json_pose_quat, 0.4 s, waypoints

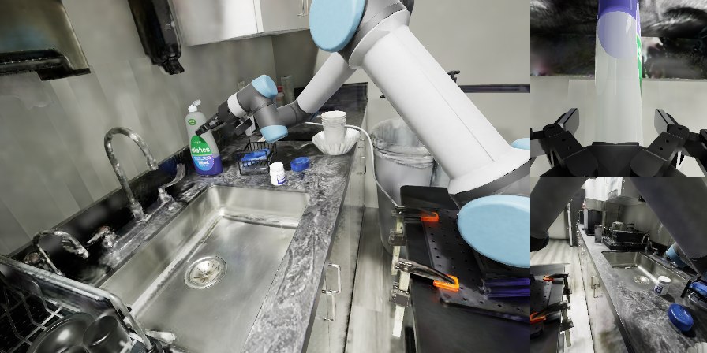R 840 -233 331, 90 1 -43, -1 100 0, 85. Camera 284 524 574, 37 -81 -46, -93 -35 -15
{"arm": {"position": [0.840, -0.233, 0.331], "rotation": [0.536, -0.004, 0.844, 0.005], "gripper": 0.085}}

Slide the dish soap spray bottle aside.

{"arm": {"position": [0.850, -0.231, 0.329], "rotation": [0.536, -0.007, 0.844, 0.007]}}
